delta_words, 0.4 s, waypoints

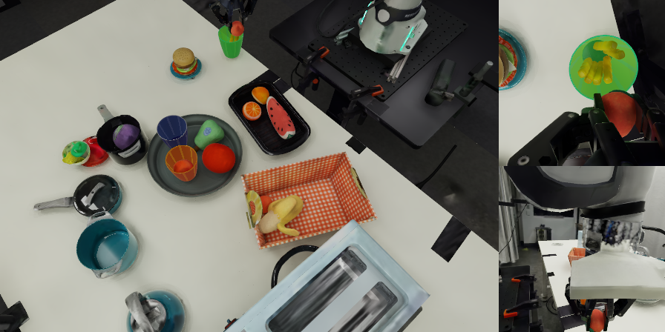R -39 690 812, 4 100 -4, 92 -2 40, 32. Camera 811, 0 89 46, 100 0 0

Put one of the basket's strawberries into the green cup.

R left 18 up 3 away 19 tipaway 2 cw 2 tipleft 2 close 32
